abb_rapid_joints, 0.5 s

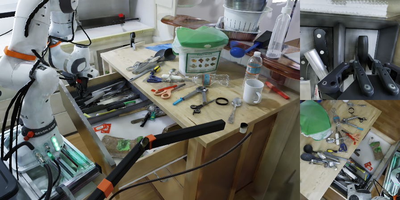R joints 23 30 14 -138 15 172 33, 383 314 -161, -4 17 -98, 24 96 16, 25. Camera -248 -829 594, 62 57 -54, 67 -74 0
MoveAbsJ [23.1,30.4,13.8,-138.3,15.0,171.6,33.4], vmax, fine, tool0;
g_MoveTo 25.1;

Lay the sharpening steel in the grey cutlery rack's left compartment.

MoveAbsJ [23.5,31.0,13.4,-138.0,14.4,172.0,33.9], vmax, fine, tool0;
g_MoveTo 4.2;
